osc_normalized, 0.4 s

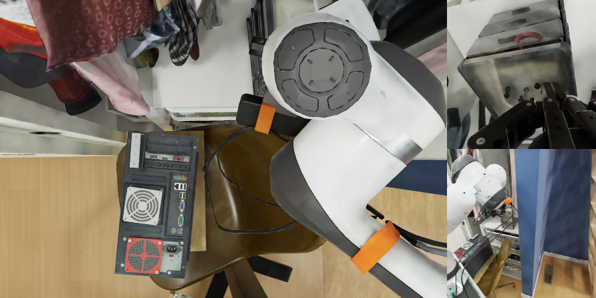R 596 237 177, 38 -6 -92, -16 98 -12, 6. Camera 372 317 731, 5 -7 -100, 37 -93 8

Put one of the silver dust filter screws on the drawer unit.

[-0.001, -0.002, -0.002, 0.000, 0.000, 0.000, 1.00]
